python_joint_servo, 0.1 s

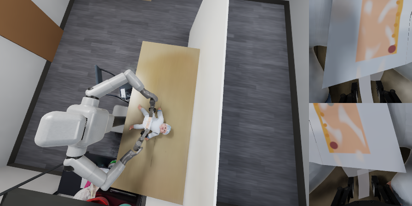R joints 53 39 -90 -89 46 41 14, 393 -64 28, 16 39 -91, 93 -38 0, 31. L joints -76 44 118 -73 -41 7 -41, 432 192 28, 3 -43 -90, -100 -4 -1, 32. Camera 474 131 1166, -3 15 -99, 99 16 0
right.servo_j([0.929, 0.689, -1.573, -1.559, 0.802, 0.719, 0.246])
right.gripper.move(0.031)
left.servo_j([-1.325, 0.770, 2.058, -1.278, -0.721, 0.125, -0.707])
left.gripper.move(0.032)

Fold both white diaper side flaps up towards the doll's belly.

right.servo_j([0.923, 0.669, -1.583, -1.520, 0.792, 0.693, 0.255])
left.servo_j([-1.299, 0.748, 2.055, -1.237, -0.725, 0.110, -0.700])
left.gripper.move(0.031)
